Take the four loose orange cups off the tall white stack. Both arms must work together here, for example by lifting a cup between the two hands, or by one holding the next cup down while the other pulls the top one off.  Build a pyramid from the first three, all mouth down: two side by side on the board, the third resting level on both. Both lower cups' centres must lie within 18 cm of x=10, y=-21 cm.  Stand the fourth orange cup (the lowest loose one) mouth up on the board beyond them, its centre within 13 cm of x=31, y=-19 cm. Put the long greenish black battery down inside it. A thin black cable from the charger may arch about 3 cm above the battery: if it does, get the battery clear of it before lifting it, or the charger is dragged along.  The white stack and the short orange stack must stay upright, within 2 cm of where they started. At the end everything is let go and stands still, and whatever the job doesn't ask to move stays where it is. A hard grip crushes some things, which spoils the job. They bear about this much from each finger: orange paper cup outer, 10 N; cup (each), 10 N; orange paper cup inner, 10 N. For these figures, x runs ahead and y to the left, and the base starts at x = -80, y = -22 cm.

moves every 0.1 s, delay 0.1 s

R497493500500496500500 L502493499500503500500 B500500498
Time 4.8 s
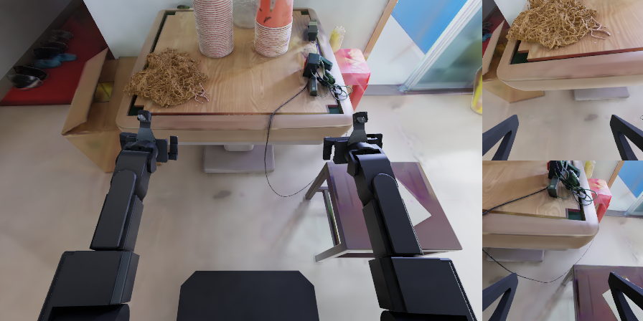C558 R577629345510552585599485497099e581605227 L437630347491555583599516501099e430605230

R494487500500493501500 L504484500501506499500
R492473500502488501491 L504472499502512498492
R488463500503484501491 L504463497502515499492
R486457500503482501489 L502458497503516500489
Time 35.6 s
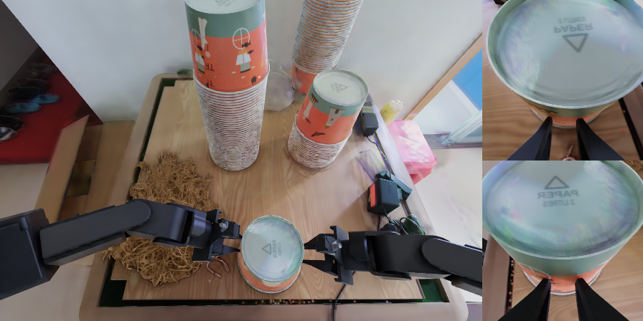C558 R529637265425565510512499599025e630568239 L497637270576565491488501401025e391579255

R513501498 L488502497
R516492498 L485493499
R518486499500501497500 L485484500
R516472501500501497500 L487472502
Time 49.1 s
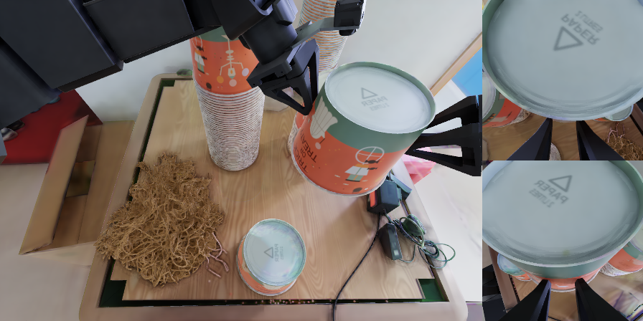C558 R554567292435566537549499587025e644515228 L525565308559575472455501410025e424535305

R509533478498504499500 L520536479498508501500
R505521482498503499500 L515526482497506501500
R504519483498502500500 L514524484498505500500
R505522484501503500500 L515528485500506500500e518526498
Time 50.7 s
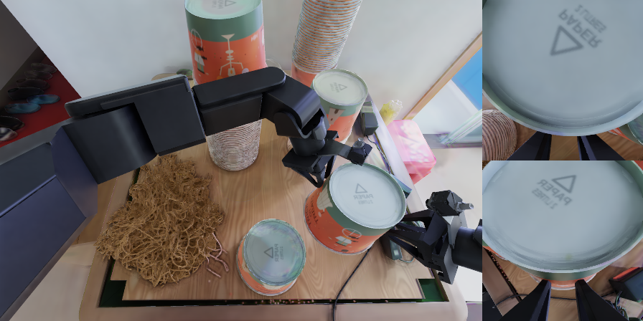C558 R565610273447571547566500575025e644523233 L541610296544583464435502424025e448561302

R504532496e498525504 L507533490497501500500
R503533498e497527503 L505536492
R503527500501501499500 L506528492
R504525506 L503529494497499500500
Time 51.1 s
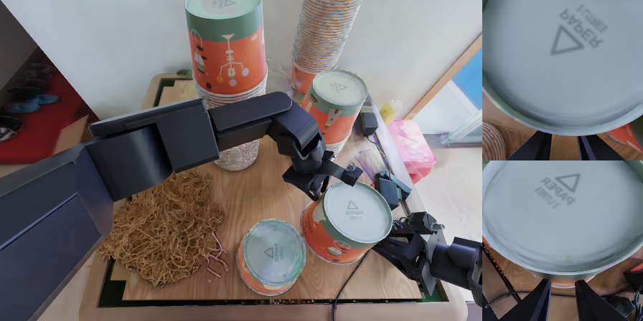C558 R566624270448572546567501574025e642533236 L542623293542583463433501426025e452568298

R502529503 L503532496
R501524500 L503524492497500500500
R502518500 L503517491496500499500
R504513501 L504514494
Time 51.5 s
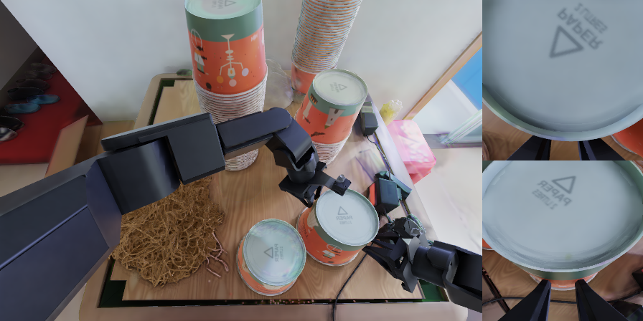C558 R566633271448571547568501574025e641541238 L542633293541583463433500426025e454573296

R502515502 L502516494
R501515500 L501517493
R502508500 L501512493
R502503500 L502506493
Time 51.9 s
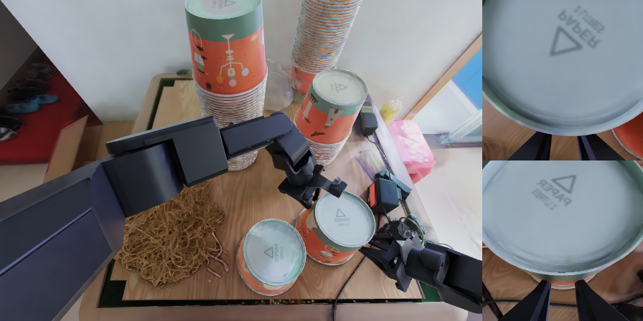C558 R566638271449571547568500574025e640544239 L543637294542582462433501426025e456574295

R507499495 L494504498
R512498490 L489503504
R515489490 L487495506e489490507
R516480492 L486487509e487487508
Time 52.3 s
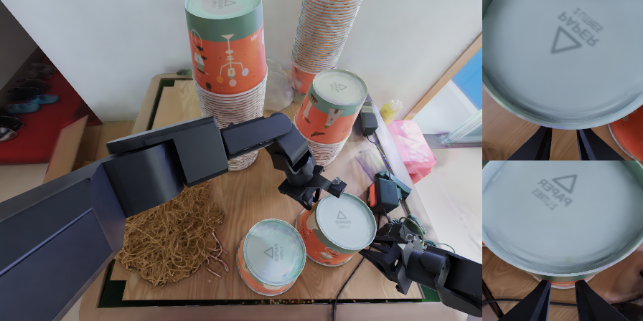C558 R566638270447570548567501574025e640544239 L543636293543581460432500426025e455573295

R514469493 L486476510502500502500
R510462496 L487472509
R509455498 L488466508
R509449501 L489460509
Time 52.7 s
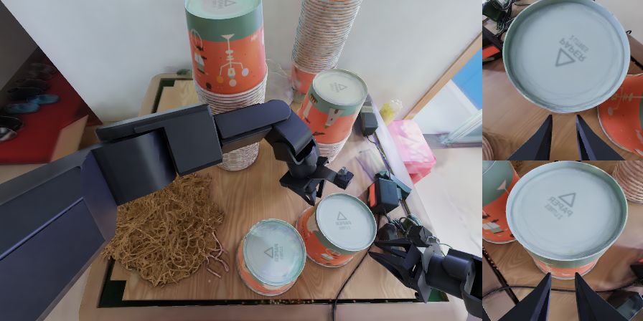C558 R568628267447571546567501574025e642535236 L542626293543581459432499427025e453568298

R509456502 L488468510503499501500
R507466501 L488479508503499502500
R505482501 L488494503
R507490501 L489502505
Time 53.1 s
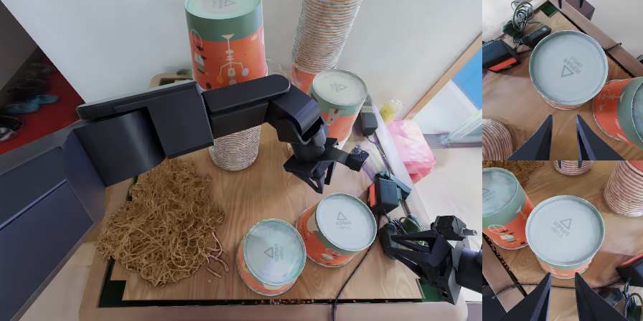C558 R569615267446570547567501575025e644523232 L542612295544581460432501426025e450562302

R509495501 L489506506
R509496502 L489506506
R509496502 L489506507
R509495502 L489506506
R507496501 L492504505
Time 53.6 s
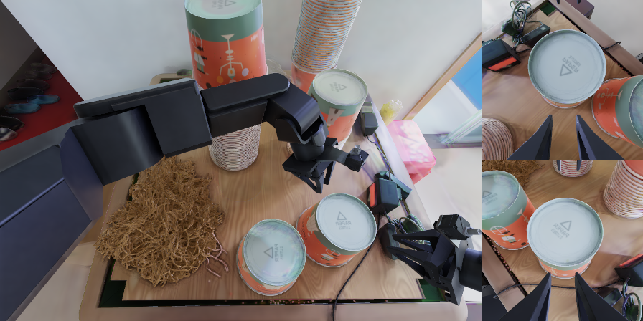C558 R569614267447571547567500575025e644522232 L541612295543581461432500426025e449561302

R503498500 L496502503
hold
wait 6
R501490500 L500490500
R500480500 L500480500
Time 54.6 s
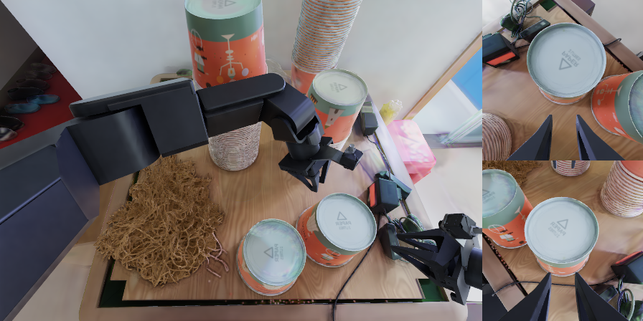C558 R570613267448571547567500574025e644518230 L539612296542582461434499425025e447559303

R498463503501499500500 L496463501500500499500
R493452504501498501500 L492453500500499498500
R484450510503494502500 L477454503500496497500
R477455514504491503500 L465458503498493496500
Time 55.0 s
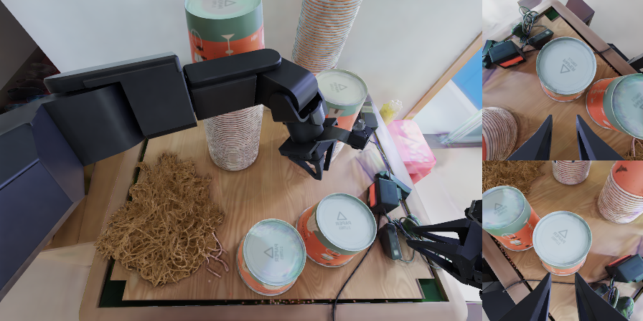C558 R570599268448572545565500576025e643509226 L537598297545581462436499423025e442552305

R474469517504490504500 L460473504498492496500
R475480517504490504500 L464481503499493495500
R474487516503491504500 L469483500498493494500
R482493512502495503500 L482488497498496496500
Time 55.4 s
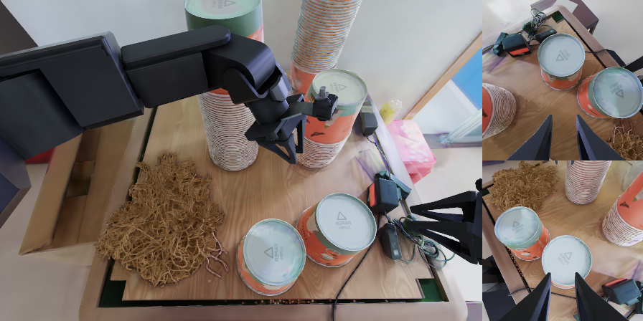C558 R561588273440569540555499583025e643506223 L522589300553578466446500416025e425546303

R484493513502495503500 L480491497498496496500
R481492513501492503500 L476490497497494495500e468508482
R475488520503491505500 L465488500496491494500
R485495516502495503500 L478494500497494496500
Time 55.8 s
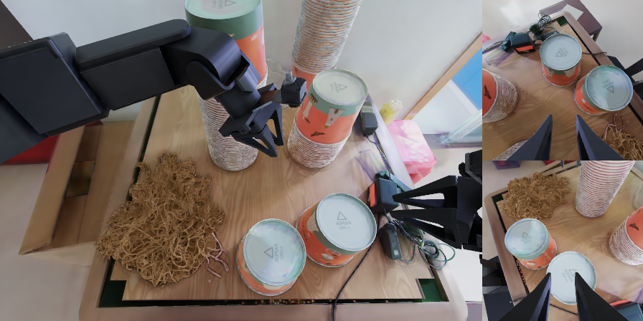C558 R553584275433566534546500589025e644512226 L512584301559574469453500412025e412546298

R488497518502496502500 L480492498498495496500
R485495520501494502500 L477489497498494494500
R477490525503492504500 L465488499498491494500
R487495520503496503500 L477494499498494497500
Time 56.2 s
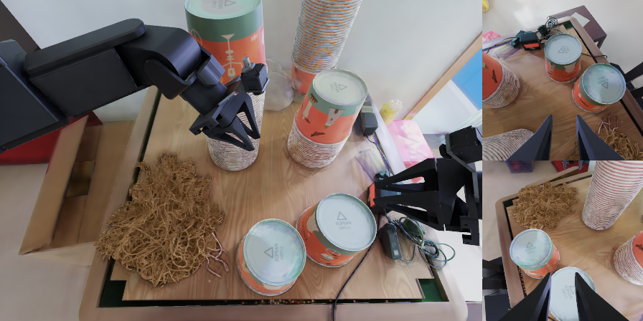C558 R545580280427563527535500594025e644521232 L499581303567570475464501407025e399545289

R487496519501496503500 L480492497498496496500
R484495520500494502500 L477489497498494494500
R476490528503492504500 L465489500498491495500
R484494520502496503500 L477494499498494497500
